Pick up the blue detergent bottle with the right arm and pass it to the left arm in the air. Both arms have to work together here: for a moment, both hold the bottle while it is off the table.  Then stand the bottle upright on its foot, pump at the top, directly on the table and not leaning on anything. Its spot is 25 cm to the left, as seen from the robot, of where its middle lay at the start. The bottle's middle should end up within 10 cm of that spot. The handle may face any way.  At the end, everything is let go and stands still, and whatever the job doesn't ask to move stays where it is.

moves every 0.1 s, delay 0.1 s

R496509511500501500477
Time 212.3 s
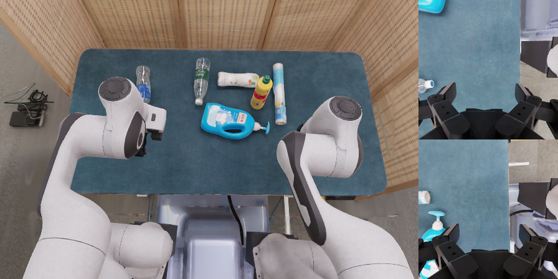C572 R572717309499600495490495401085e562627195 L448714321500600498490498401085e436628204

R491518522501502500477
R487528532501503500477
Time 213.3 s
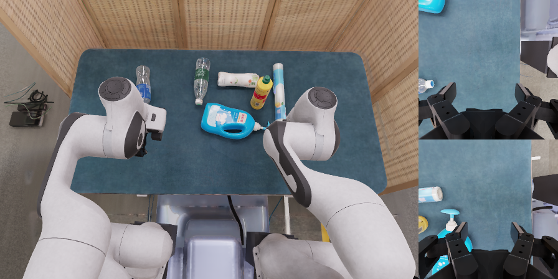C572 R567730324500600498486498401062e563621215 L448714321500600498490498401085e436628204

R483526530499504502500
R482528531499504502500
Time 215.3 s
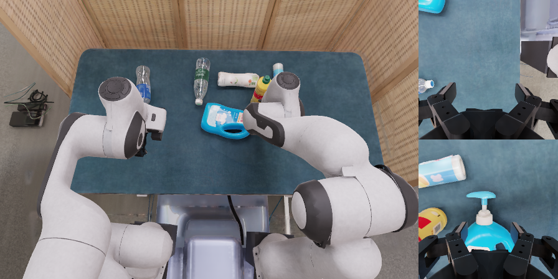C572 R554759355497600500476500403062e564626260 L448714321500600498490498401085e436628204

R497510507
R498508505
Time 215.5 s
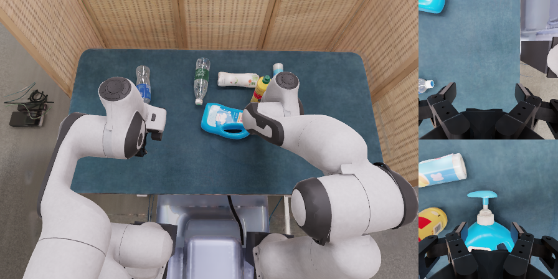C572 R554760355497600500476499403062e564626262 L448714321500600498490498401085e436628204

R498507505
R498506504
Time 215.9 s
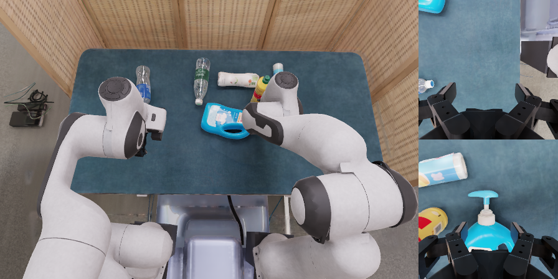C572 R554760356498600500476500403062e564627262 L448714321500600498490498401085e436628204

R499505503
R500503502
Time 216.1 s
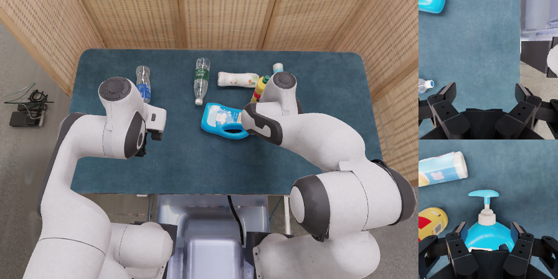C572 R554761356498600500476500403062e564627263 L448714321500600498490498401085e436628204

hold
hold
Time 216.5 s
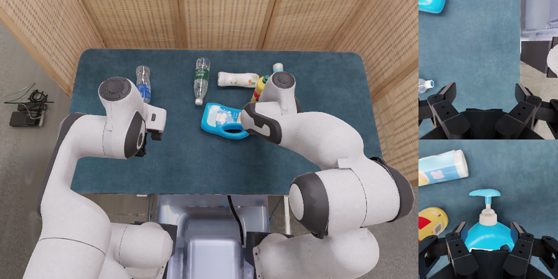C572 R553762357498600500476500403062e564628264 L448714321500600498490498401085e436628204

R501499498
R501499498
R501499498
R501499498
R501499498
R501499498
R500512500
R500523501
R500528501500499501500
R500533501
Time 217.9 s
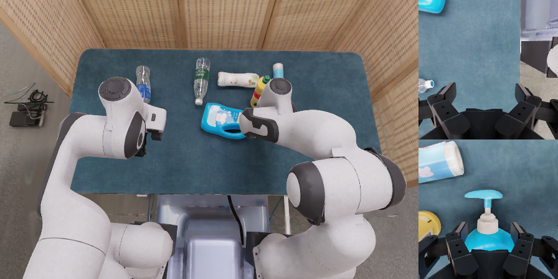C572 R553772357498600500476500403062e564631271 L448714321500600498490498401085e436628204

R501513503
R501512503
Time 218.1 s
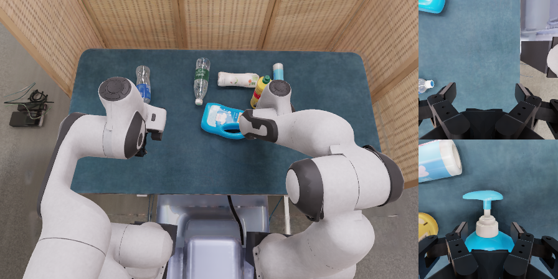C572 R553774356498600500476499403062e564632272 L448714321500600498490498401085e436628204

R500513503
R500514503
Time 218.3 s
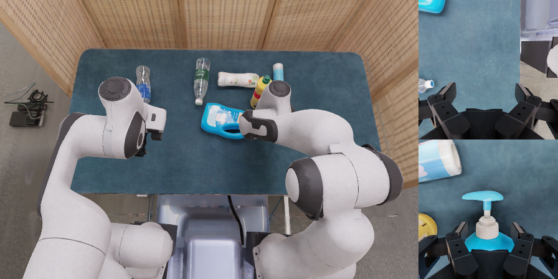C572 R553775356498600500476500403062e564633273 L448714321500600498490498401085e436628204

R500515503
R500512503
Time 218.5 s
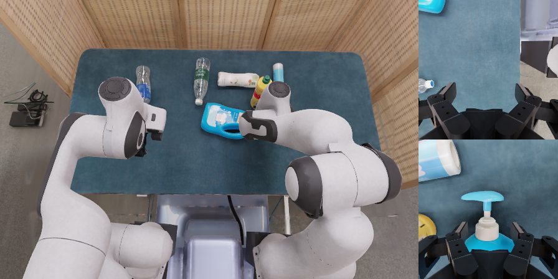C572 R553776356498600500476500403062e564633273 L448714321500600498490498401085e436628204

R500509503
R500506504
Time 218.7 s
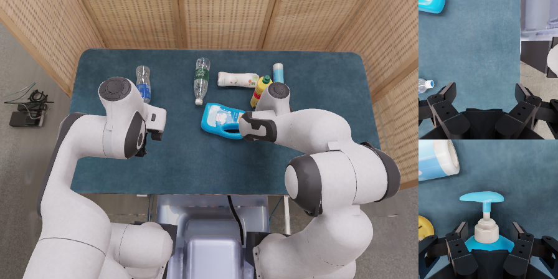C572 R553777356497600500476499403062e564634274 L448714321500600498490498401085e436628204

R500505504
R500504504
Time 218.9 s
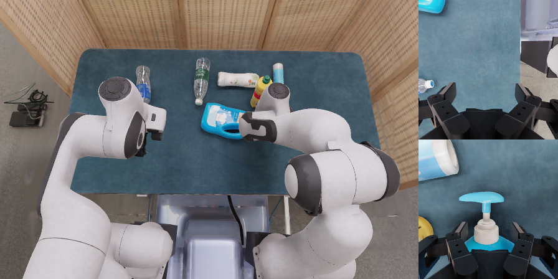C572 R553778356497600500476499403062e564634275 L448714321500600498490498401085e436628204

R500503503
R500502502
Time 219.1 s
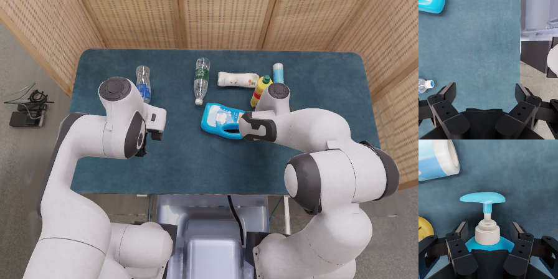C572 R553778357498600500476500403062e564634275 L448714321500600498490498401085e436628204

hold
hold
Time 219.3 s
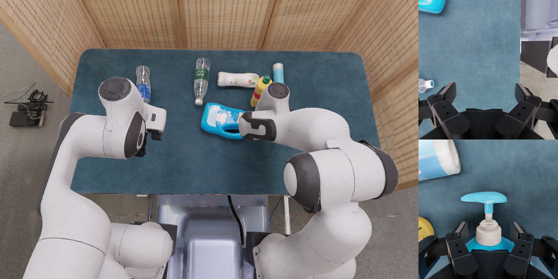C572 R553779357498600500476500403062e564635276 L448714321500600498490498401085e436628204

hold
hold
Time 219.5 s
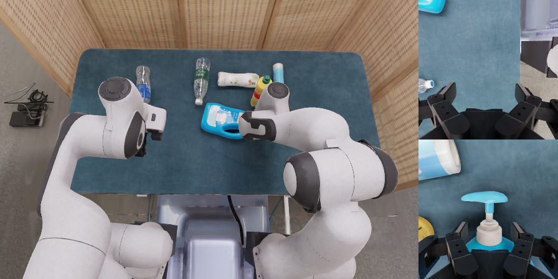C572 R553779357498600500476500403062e564635276 L448714321500600498490498401085e436628204

R500499500500499500460
R500499500500499500460
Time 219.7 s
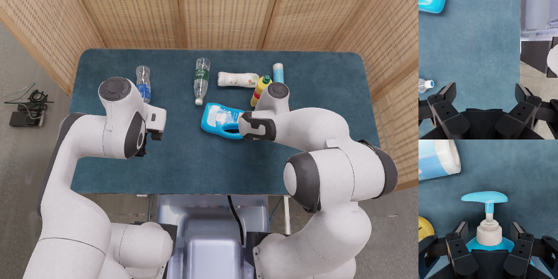C572 R553779357498600500476500403061e564635276 L448714321500600498490498401085e436628204

R500499500500500500460
R500500499500500500460
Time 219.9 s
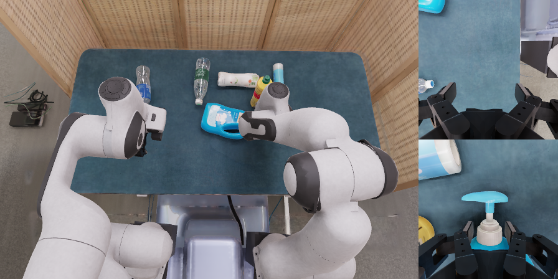C572 R553779357498600500476500403039e564635276 L448714321500600498490498401085e436628204

R500500499500500500467
R500500499500500500467
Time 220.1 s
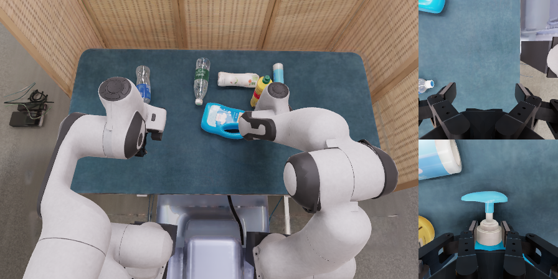C572 R553779357498600500476500403033e564635276 L448714321500600498490498401085e436628204

R500500499500500500467
hold
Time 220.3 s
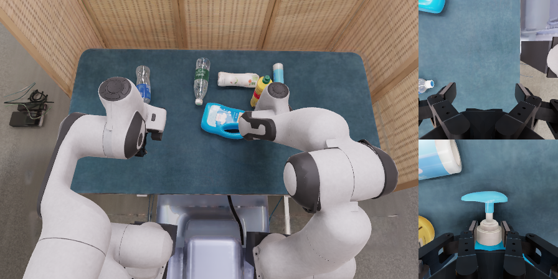C572 R553779357498600500476500403033e564635276 L448714321500600498490498401085e436628204

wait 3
R501489499
R501477499499502500490
R501463499498503500490 L501500502501502498500
R501449498497504500490 L501500505502504496500
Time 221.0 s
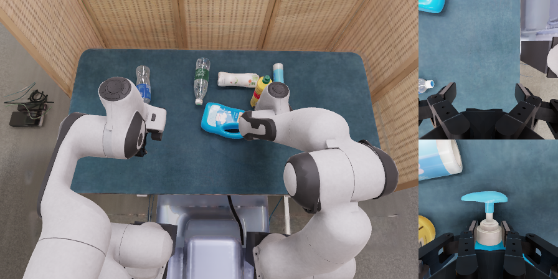C572 R553778357498600500476500403033e564634275 L448714321500600498490499401085e436628204

R500442498497504500490 L502499506503505494500
R497439496496507500490 L503500507503507492500
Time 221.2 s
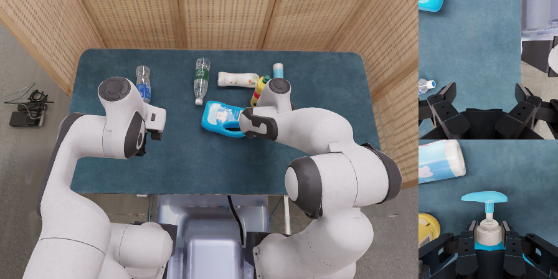C572 R554774358498600499476499403033e564633273 L447714321501600499489499401085e436628204

R494440494495509500490 L505500507503507491500
R491444492494510501490 L507501506503507490500
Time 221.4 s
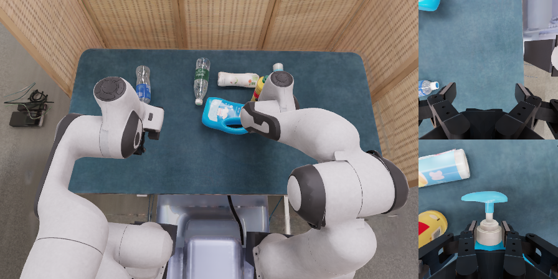C572 R554766358499600498476498403033e564630268 L447714323503600501486501401085e436628204

R481453489491514501490 L508501507504508489500
R473460486488518501490 L508501509504509488500
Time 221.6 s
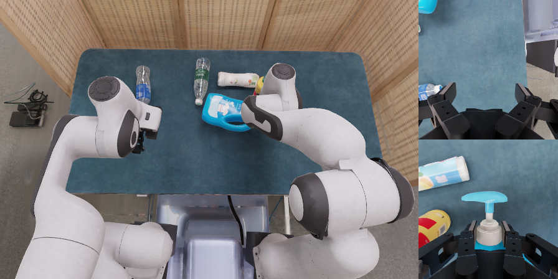C572 R554756357500600495472495404033e563627263 L447713324507600503482504402085e434628205

R465469485485521500490 L508502509505510488500
R461474485484522500490 L508502510505510488500
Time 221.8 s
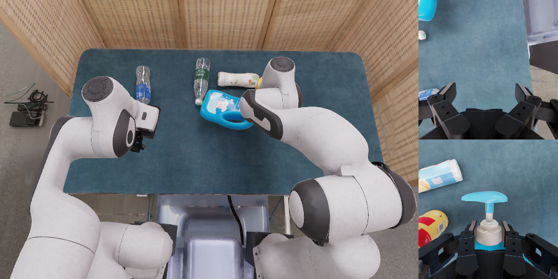C572 R551751355500599489465490407033e563626261 L448713326512599504479507403085e433628205

R459477485483523501490 L509503510504510488500
R460479487483523501490 L509503510504510487500
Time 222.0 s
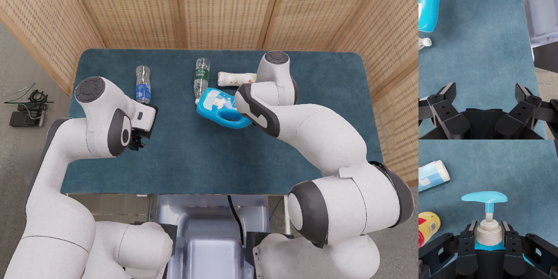C572 R546747353500598481456483412033e562626261 L448712327518598506474511404085e431628205

R460481488483523501490 L509504511504510487500
R461482490482522501490 L508504512504510488500
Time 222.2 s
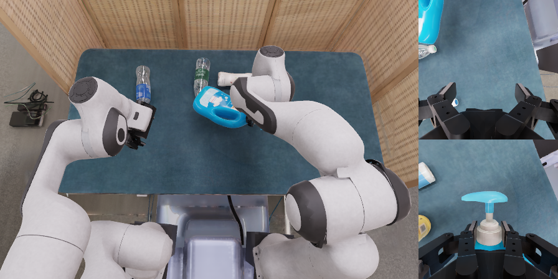C572 R543745351499597476449478417033e561627262 L449712328522597507472514405085e430628205

R460482490482522500490 L508504512504510488500
R459482490482522500490 L508504513504511488500
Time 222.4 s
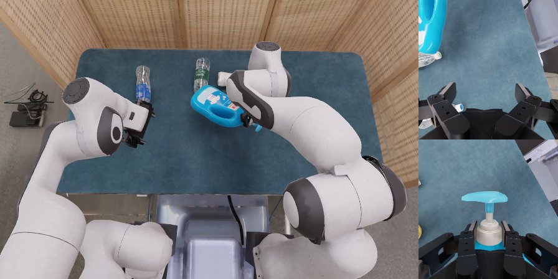C572 R537742348496594467439471427033e560628264 L449712330529595509467519407085e427628206

R458481490482522500490 L508503514505511488500
R458480489482522500490 L507502515505510488500
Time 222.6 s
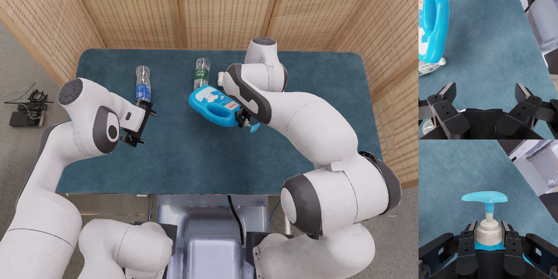C572 R532740346493591460431466436033e559629266 L450712331535593510464523410085e425628207

R458479489482522500490 L507501516504510489500
R459478488482522500490 L507501516504510489500
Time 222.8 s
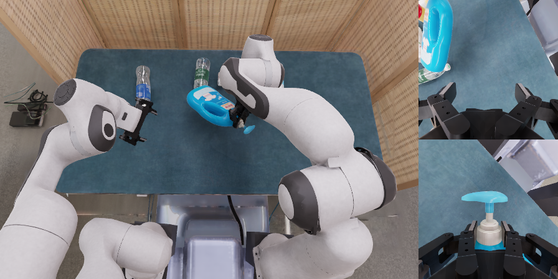C572 R527738344489588453425462446033e559630268 L451712332541591510461528412085e423628209

R459477488482522501490 L509502518504510489500
R459476488482522501490 L511503521504510489500
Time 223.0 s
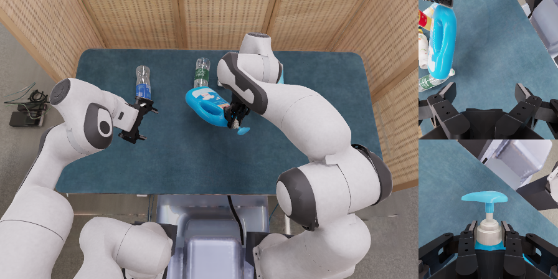C572 R522735343484584448420459457033e558631270 L452712334546588510458532415085e422627211

R459476488482522500490 L514506524504510489500
R459475488481521500490 L516509526504510489500
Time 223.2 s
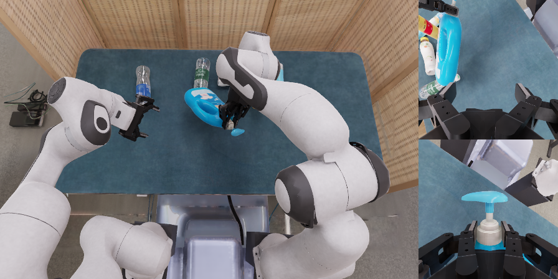C572 R517733341479580444416456469033e558632271 L453712336552585510456536418085e420627214

R459475488481521500490 L518512529504510489500
R458475488481521500490 L519514531504510490500
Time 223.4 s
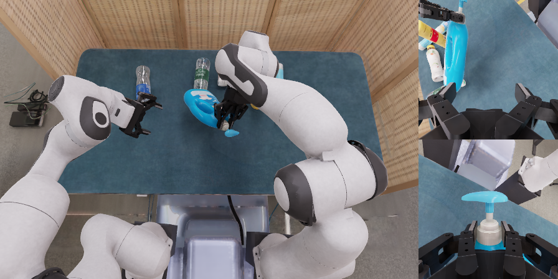C572 R512730339473575440413454482033e558633272 L456712339557582510455541421085e418626218

R469480492486515501490 L513511525503507494500
R471480492487513501490 L512511524503506495500
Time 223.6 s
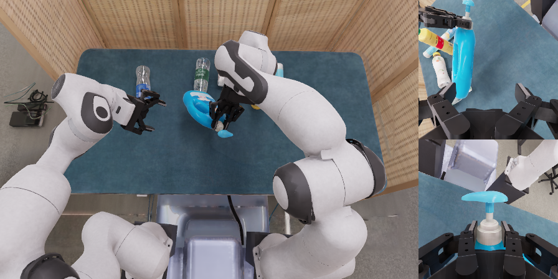C572 R508729338469571438412454492033e557633273 L458713341561579509454545423085e418625222

R473480492487513501490 L512509522503506494500
R472479491487513501490 L513508521503506493500
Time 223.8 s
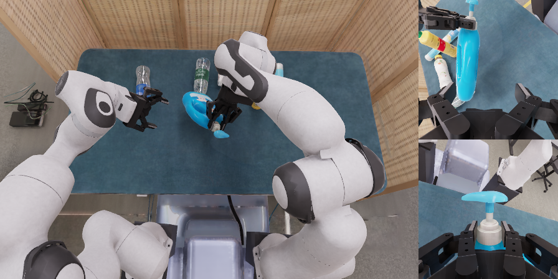C572 R505727337465569436411454499033e557633273 L460715344563577508452546425085e418624227

R478482493490510501490 L509507517502505495500
R480483494491508501490 L507507515502504497500
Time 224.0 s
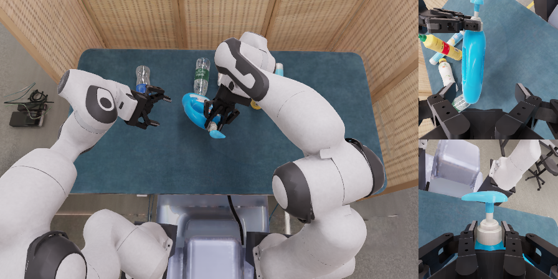C572 R502725335460565435411455509033e557633274 L462716347567574507452550428085e419623232

R481484493491508501490 L507506513501504497500
R481484493491508501490 L507505512501504496500
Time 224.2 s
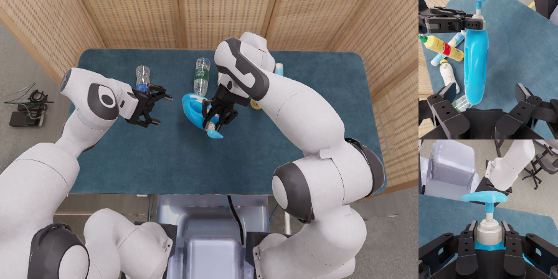C572 R500725335459563435411455513033e557633274 L463717349567573507451551429085e420622234

R481485493492507502490 L507505511501504496500
R482485492492507502490 L507505511501504496500
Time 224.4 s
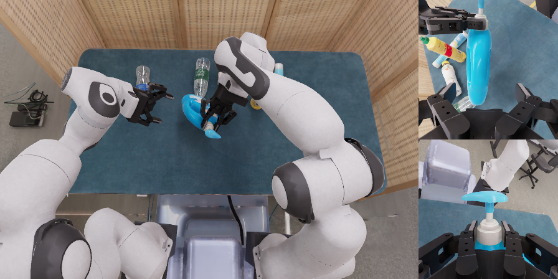C572 R499724335457562434412456516033e557633274 L464717349568573507451552430085e420622236

R483485492492507502490 L507505511501504496500
R484486491492507502490 L507505510501504497500
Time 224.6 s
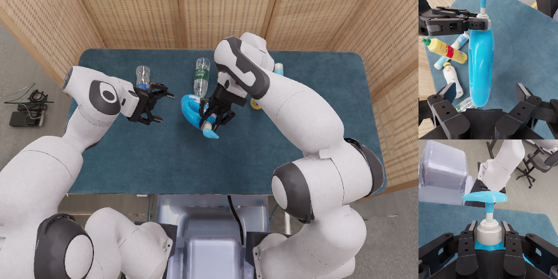C572 R497723335455561434412456520033e557634274 L465717351570571506451554431085e421622238

R486487492493505502490 L505505508500503498500
R489488492494504502490 L503504506
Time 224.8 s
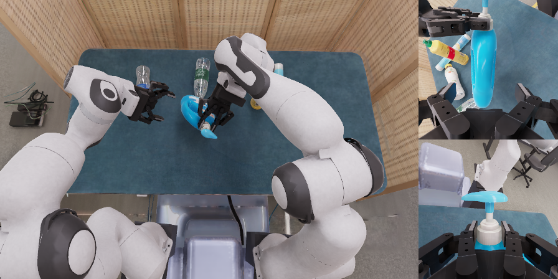C572 R496723334453559434413457523033e557634274 L465718352571570506451555432085e422622240

R490488493495503502490 L502503505
R491488494496502502490 L502502504
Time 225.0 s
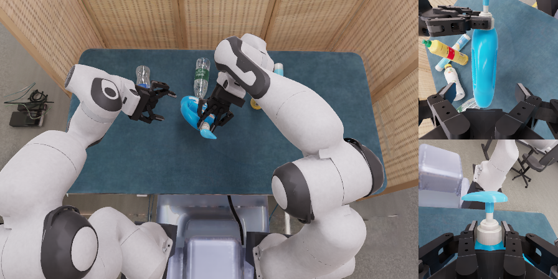C572 R495722334453559434413457524033e557634274 L466718352571571505450555433085e423622241

R491488494496502502490 L502502503
R491488494496502502490 L501502503
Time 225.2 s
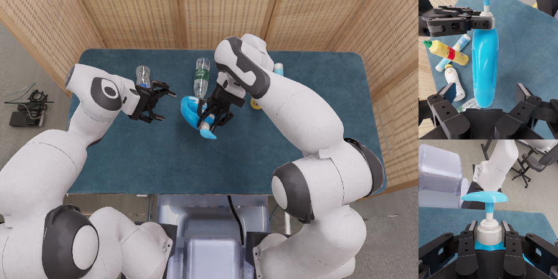C572 R495722334453559434413457524033e557634274 L466718352571570505451555433085e423622241

R493490495497502501490 L501502502
R497492497 L501501502
